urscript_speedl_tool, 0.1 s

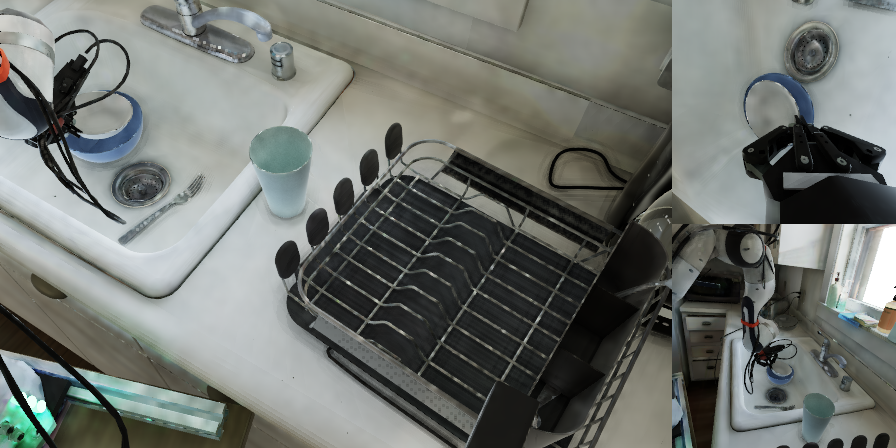R -501 846 784, 18 92 34, -44 38 -81, 4. Camera 756, 0 83 56, 100 0 0

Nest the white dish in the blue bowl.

speedl(in_tool([-0.001, 0.015, 0.043, 0.00, 0.00, 0.00]), a=5)
rq_move(254)
